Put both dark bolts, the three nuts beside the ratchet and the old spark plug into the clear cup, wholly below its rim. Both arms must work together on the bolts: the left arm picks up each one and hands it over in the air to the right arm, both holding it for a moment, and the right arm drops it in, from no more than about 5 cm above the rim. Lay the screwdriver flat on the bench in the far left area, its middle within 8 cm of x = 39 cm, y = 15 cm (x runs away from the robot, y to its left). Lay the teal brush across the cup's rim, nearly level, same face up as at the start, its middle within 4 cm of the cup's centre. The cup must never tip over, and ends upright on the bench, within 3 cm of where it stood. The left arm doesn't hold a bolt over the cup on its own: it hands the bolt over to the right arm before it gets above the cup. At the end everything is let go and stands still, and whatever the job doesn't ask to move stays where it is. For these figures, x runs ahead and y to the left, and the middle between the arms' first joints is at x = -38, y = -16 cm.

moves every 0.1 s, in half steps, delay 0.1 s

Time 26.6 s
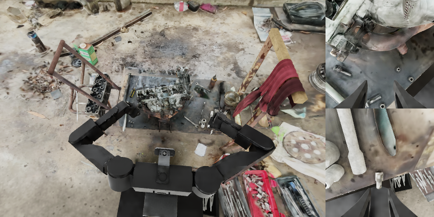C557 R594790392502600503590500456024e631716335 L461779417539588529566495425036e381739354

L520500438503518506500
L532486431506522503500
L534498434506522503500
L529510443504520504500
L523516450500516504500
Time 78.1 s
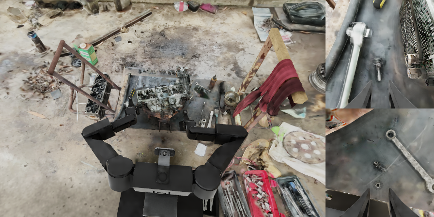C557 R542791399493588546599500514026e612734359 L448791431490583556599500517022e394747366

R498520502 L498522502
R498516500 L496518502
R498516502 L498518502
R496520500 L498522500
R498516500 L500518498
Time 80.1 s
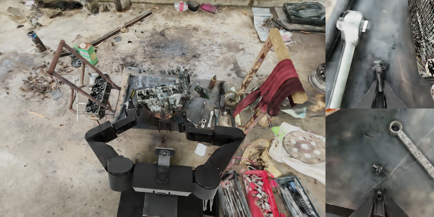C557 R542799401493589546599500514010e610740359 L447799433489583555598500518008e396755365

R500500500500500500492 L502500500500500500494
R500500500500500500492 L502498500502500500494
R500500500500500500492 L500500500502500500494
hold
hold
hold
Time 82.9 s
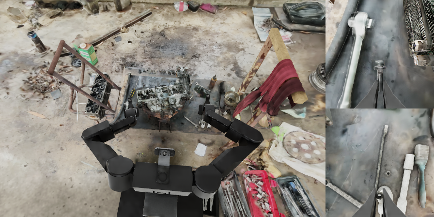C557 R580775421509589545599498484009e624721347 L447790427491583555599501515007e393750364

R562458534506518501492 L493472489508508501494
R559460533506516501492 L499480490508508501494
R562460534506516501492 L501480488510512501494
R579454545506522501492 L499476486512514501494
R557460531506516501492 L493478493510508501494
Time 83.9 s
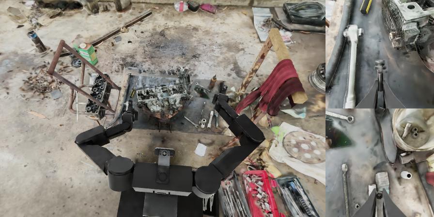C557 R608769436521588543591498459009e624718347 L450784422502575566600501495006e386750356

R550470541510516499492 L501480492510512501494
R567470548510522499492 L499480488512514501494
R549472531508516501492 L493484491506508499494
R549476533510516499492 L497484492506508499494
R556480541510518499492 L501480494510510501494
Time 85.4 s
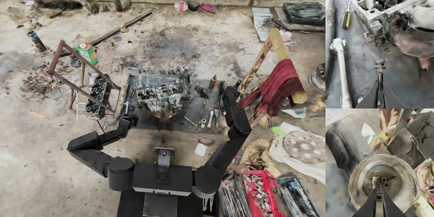C557 R636772454539581543576498435009e612721359 L454781415521563575594507468006e378749347

R503516506 L498484496506506499494
R502510504 L495484494506504499494
R502510504 L497484494506506501494
R502514504 L497484494506508501494
R500514504 L495484494506506501494
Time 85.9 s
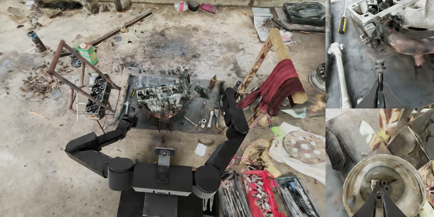C557 R637777455539582543576498435009e610723361 L455780414526560575592508462006e376748344

R498508502 L494486497
L496486500
R498496502 L496488500
R498496502 L496488500
R498496502 L496488500
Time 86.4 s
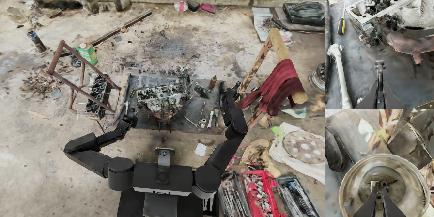C557 R637779456539582543576498435009e610724361 L455780413528559575591509459006e375747343

L496486500
L496488502
L496490502
L498492502
L500494502
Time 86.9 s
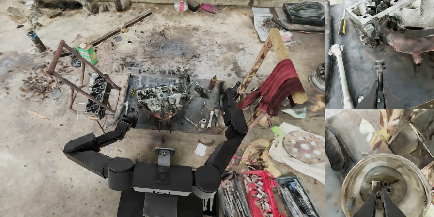C557 R637779456538582543576499435009e610724361 L455779413528559576591510459006e375746343

L500496502
hold
L500496502
L500496502
L500496502
L500496502
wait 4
R500500500502500500540
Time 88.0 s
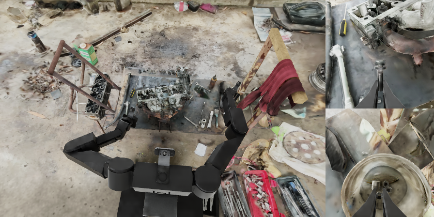C557 R637779456538582543576499435009e610724361 L455778413528559576591510459006e375746343

R500500500502500500540
R494500501500500500531
R496502500498500500511
hold
hold
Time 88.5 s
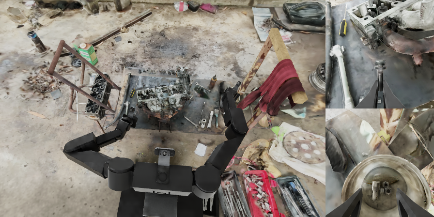C557 R637779456538582544576500435048e610724361 L455778413528559576591510459006e375746342

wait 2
R493472495 L510488475508512501494
R487444487 L521474450516526500494
R460428486502488500500 L520478436514528503494
R454424478504484500500 L518490436511526505494
R456448476500484500500 L519498448508522503494
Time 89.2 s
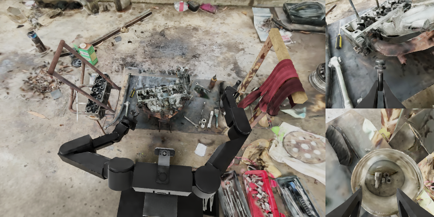C557 R633771453536583543576501435048e613721358 L459771406540549577583516447006e371741338

R443470473496480500500 L522502456506520503494
R433478468496476500500 L528504461506522503494
R437478468498476500500 L531506463506522503494
R440478463498478500500 L531508467506520503494
R436478460496476502500 L537508470508522503494
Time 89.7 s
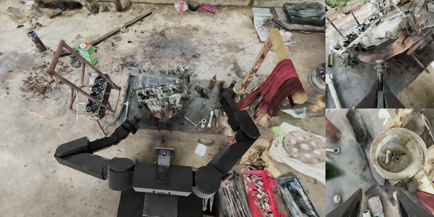C557 R620766445527585544585500447048e620717351 L466766398554541574571525434007e370739335

R436480462496476502500 L540508474508522503494
R440478461496478502500 L544506478506522501494
R440480456496476504500 L554504479508524499494
R444480457496478504500 L553500485510522499494
R445478453496478504500 L551502489510522501494
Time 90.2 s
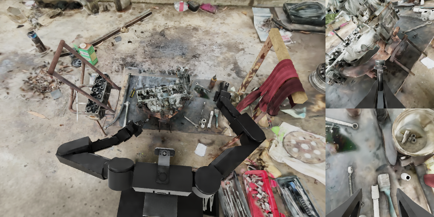C557 R607764437518588544592501461048e624715346 L474766392565536567558533425007e370740337

R439476454496476504500 L554500493512522503494
R443478453496476504500 L550504499510520501494
R443478453496476504500 L550506501510520501494
R443476449497476506500 L552508501510520503494
R447474453499478506500 L553506503508520501494
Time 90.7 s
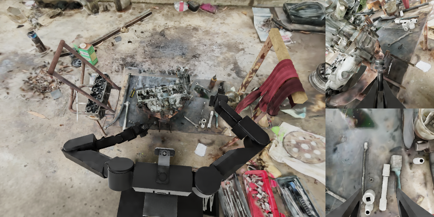C557 R593761425505591541598504479048e627713341 L488763388578530555539544419007e375744344

R447476451497478506500 L555504503510520501494
R443472449497476506500 L553506505512520503494
R447470455499476506500 L553506503510520501494
R447470453499476506500 L553506505510520501494
R447472449499478506500 L557508505510520503494
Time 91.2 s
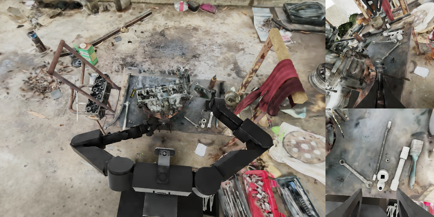C557 R580758414493593535600509496048e629712337 L501762387588525541523554419007e383748354

R447472451499478506500 L555508505510518503494
R447472451499476506500e503474486 L557506503510520503494
R447472449499476506500e503472486 L557508503510522503494
R457474454500478502500 L555504505510520503494
R453488448494478505500 L555508505510518503494
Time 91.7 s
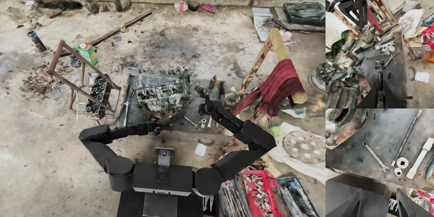C557 R568753404482594530598515513048e630708335 L513761385594522527507563423007e391749362

R449484445495478507500 L559506504512520503494
R447478449499476506500 L557508503510520503494
R445476451499476506500e496476498 L551506505510518503494
R443476447497476506500e492472503 L547510506508516503494
R449476455500476502500 L545508506506514503494
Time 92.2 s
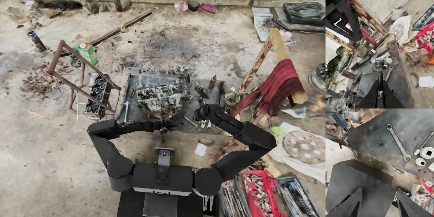C557 R556750391470593519593524529048e630707335 L526760384597521510492572431007e402747372

R441494449496474504500 L539508504506512503494
R437498448496474504500 L531508507506508503494
R444498457498478504500 L525510506502506502494
R453516472498484502500 L516510502
R464532483498490502500 L509512505
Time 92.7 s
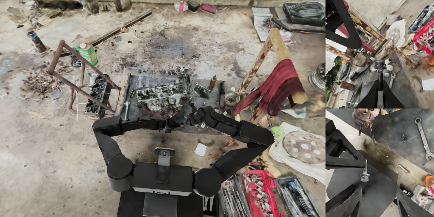C557 R544748382464593511586528543048e627705339 L532759384598521503485576436007e408746377

R468542483496490500500 L507512505
R480530484496492498500 L507512505
R483524488 L506512503
R485528493 L506510503
R487532491e494528517 L506508501
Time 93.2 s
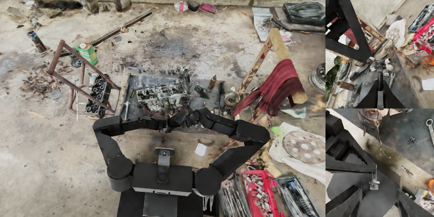C557 R538753382462592510584529546048e625707343 L533760384598522503485575436007e409746377

R489530489e495528515 L504504500
R487522487
R485514491
R487516493
R487520491
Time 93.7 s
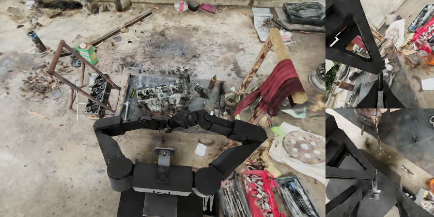C557 R537758382463593509584529545048e624711345 L533760384597522503484575436007e409746377

R491516491
R491510491
R493508493
R493508491
R495508492
R495508490
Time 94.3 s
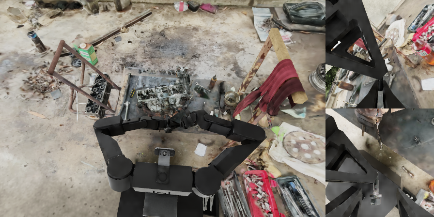C557 R536759382463592509584529545048e623711346 L533760384597522502484575436007e409746377

R495506492
R495502494
hold
hold
hold
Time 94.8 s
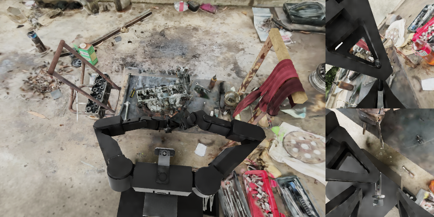C557 R536759381463593508583529547048e623712347 L533760384597522502484575436007e409746377

hold
R500500500500500500460
R500500500500500500460
R500500500500500500467
R502500500500502500485
R502500500500502500485
